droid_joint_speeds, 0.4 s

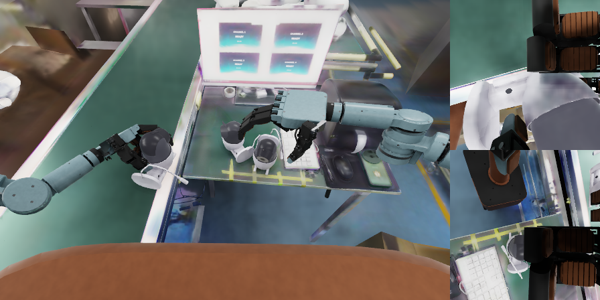R joints 161 -57 0 82 -6 22 -102, 417 -119 261, -16 0 -99, -67 -74 11, 121, tips -78 -50 122, -114 -186 107, -89 -199 103, -14 -81 60, 5 -91 52. L joints -147 -41 -149 -110 -111 -57 9, 422 214 194, -40 -61 -69, 92 -23 -33, 82, tips -69 65 112, -94 165 114, -68 172 112, -12 82 61, 8 91 52. Torso joints 108. Base. Camera 62 3 692, 62 2 -79, 1 -100 -1

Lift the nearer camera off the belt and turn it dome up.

[0.00, 0.00, 0.00, 0.00, 0.00, 0.00, 0.00, 0.15, 0.000, 0.000, 0.000, 0.000, 0.000, 0.000, 0.000, 0.000, 0.000, 0.000, 0.000, 0.000, 0.000, 0.000, 0.000, -0.02, -0.05, 0.10, 0.04, 0.01, -0.11, -0.16, 0.75, 0.000, 0.000, 0.000, 0.000, 0.000, 0.000, 0.000, 0.000, 0.000, 0.000, 0.000, 0.000, 0.000, 0.000, 0.000, 0.000, 0.000, 0.000, 0.000]
